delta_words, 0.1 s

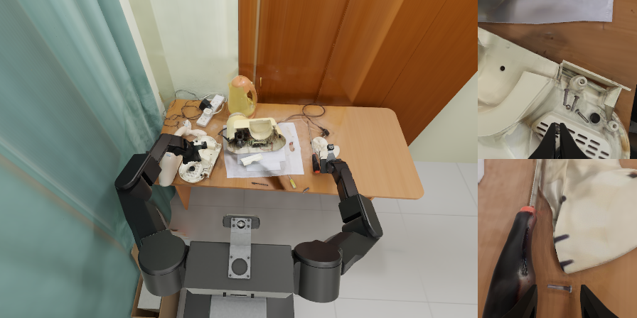R 433 1159 717, -6 78 62, 100 0 10, 33. L -199 1102 707, 46 88 10, 15 4 -99, 3. Camera 1194, 0 84 54, 100 0 0

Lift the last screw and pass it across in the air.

R right 4 down 2 away 5 tipaway 0 open 2 L right 9 down 29 near 4 tipnear 1 tipright 1 close 3
